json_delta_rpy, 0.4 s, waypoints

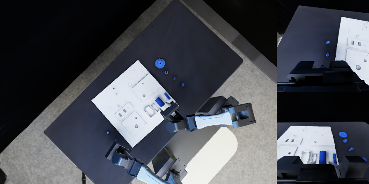R 305 -23 66, 85 -12 -51, -13 -99 2, 46. L 331 333 56, 59 8 -80, 13 -99 0, 10. Camera 402 99 1428, 5 -6 -100, -75 -66 0

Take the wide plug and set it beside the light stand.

{"right": {"position": {"x": 0.1, "y": 0.3, "z": 0.0}, "rotation": {"roll": 0.0, "pitch": 0.1, "yaw": -0.6}}, "left": {"position": {"x": -11.3, "y": 0.8, "z": -20.0}, "rotation": {"roll": -0.7, "pitch": 3.3, "yaw": 0.7}, "grip": 0.00}}
